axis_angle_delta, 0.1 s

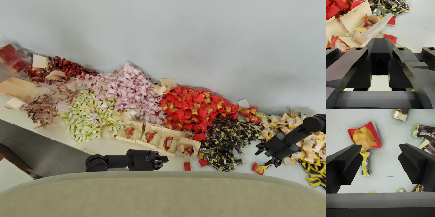R 402 -555 90, -1 1 -100, 90 44 0, 50. L 371 -14 153, 25 -72 -64, -94 -33 0, 0. Base. Camera 119 -1 865, 64 -1 -77, 0 -100 1

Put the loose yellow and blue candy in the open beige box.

right position: -0.7 -4.1 -1.2; rotation: -0.96 -0.02 -0.28 0.8; gripper: 5.3
left position: 0.0 0.0 0.0
base: 0.0 0.0 -0.1
